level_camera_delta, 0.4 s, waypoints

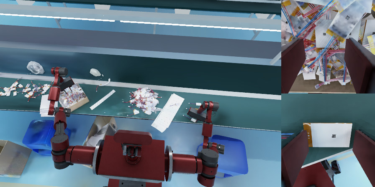R 505 1312 549, 1 100 0, 88 -1 -48, 47. L -661 1199 779, -1 100 0, 79 0 61, 41. Camera 1335, 1 84 53, 100 -1 0

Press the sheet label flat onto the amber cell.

R501499501500567500461 L500500500500500500501
